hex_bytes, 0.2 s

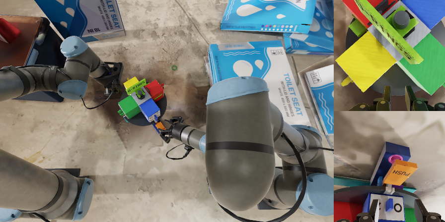R -7 819 206, -58 71 40, -57 0 -82, 50. L -220 738 365, 26 97 -2, -11 0 -99, 22. Camera 945, 1 94 33, 100 -1 0

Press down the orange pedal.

8488458187FB7F48056F2800800800800800800BE0
